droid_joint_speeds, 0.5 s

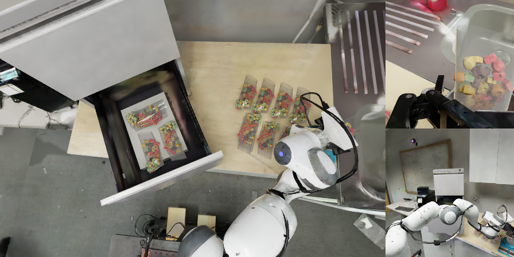R joints -37 61 -17 -62 -74 168 -82, 638 -672 126, 32 -80 -51, -93 -37 -1, 88. Camera 438 -208 952, 24 12 -96, 3 -99 -11

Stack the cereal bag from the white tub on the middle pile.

[0.01, -0.01, -0.01, -0.01, -0.01, 0.00, 0.02, 0.31]
